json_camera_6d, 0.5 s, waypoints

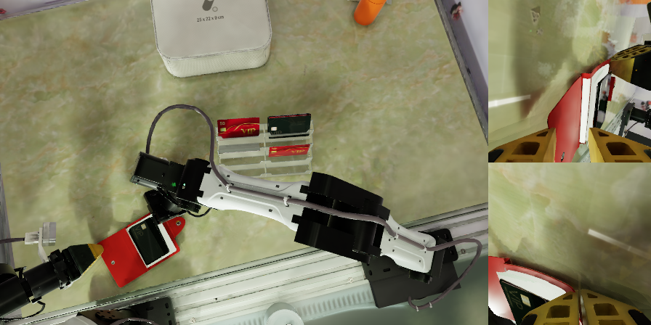R -182 108 790, -47 41 78, 75 -29 60, 0. L -309 188 754, 71 -35 61, 46 -42 -78, 22. Camera 808, 0 -17 -99
{"right": {"position": [-0.182, 0.108, 0.790], "rotation": [-0.474, -0.864, 0.172, 0.747, -0.291, 0.597], "gripper": 0.000}, "left": {"position": [-0.309, 0.188, 0.754], "rotation": [-0.527, -0.839, 0.138, 0.462, -0.418, -0.782], "gripper": 0.022}}

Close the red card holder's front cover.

{"right": {"position": [-0.168, 0.098, 0.777], "rotation": [-0.481, -0.859, 0.176, 0.738, -0.288, 0.610], "gripper": 0.000}, "left": {"position": [-0.297, 0.181, 0.743], "rotation": [-0.524, -0.840, 0.144, 0.468, -0.425, -0.774], "gripper": 0.023}}
